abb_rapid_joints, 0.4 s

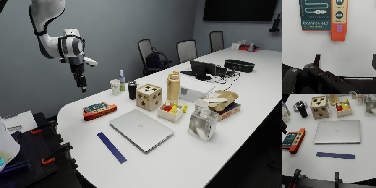R joints -14 25 44 -134 -34 148 -121, 426 276 218, 0 0 -100, -7 -100 0, 87. Camera 123 -661 629, 57 69 -44, 77 -64 -2
MoveAbsJ [-14.4,25.1,43.9,-134.1,-34.5,147.7,-120.5], vmax, fine, tool0;
g_MoveTo 87.4;

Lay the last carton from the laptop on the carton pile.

MoveAbsJ [-14.4,25.1,43.9,-134.1,-34.4,147.3,-120.6], vmax, fine, tool0;
g_MoveTo 87.8;
